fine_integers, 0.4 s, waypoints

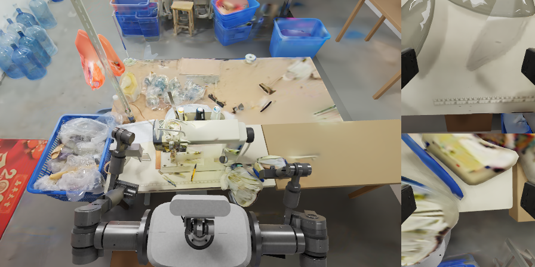R 392 -422 80, 25 2 -97, 2 -100 -1, 94. L 477 434 102, -1 0 -100, 3 -100 0, 94. Camera -85 3 1316, 54 0 -84, 2 -100 1
39214,-42220,7969,-31000,-287,-3874,9372,47654,43382,10246,-31397,-445,162,9400

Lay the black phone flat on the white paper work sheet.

39198,-42195,7934,-31000,-287,-3874,9372,48372,43097,9791,-31721,802,369,9400
